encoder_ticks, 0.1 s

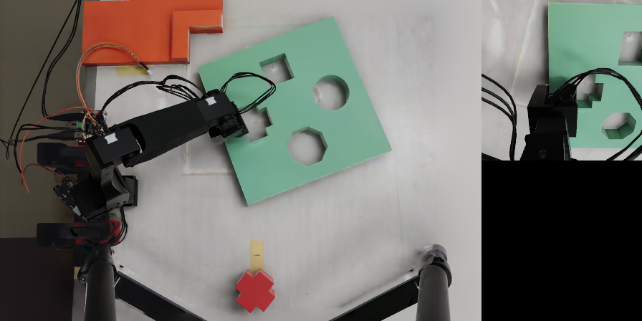R joints -30 23 7 61 -99, 130 74 18, 1 0 -100, 93 36 0, 19. Camera 170 -44 542, -6 15 -99, 100 -1 -6
1709,2308,2127,2742,927,19

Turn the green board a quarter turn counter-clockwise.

1777,2322,2105,2749,1102,0
